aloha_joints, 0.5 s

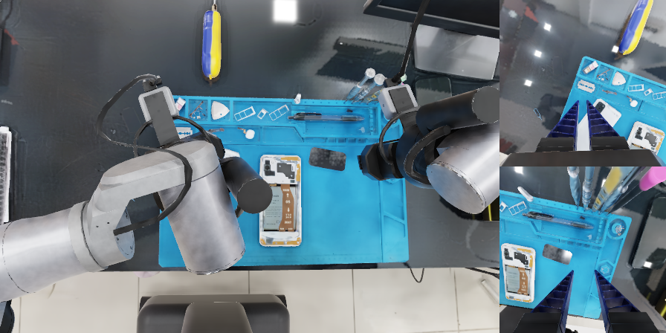R joints -42 -58 41 -98 -61 81 -62, 383 -278 54, 15 3 -99, 22 -97 0, 41. L joints -53 23 -57 -95 26 97 -3, 397 59 45, 38 15 -91, 38 -93 1, 17. Camera 301 11 693, 10 -11 -99, 1 -99 11
[-0.928, 0.399, -0.997, -1.653, 0.446, 1.692, -0.044, 0.17, -0.731, -1.012, 0.713, -1.708, -1.061, 1.409, -1.086, 0.40]

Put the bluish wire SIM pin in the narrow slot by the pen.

[-0.845, 0.482, -0.961, -1.802, 0.510, 1.819, -0.282, 0.15, -0.731, -1.012, 0.713, -1.708, -1.061, 1.409, -1.086, 0.41]
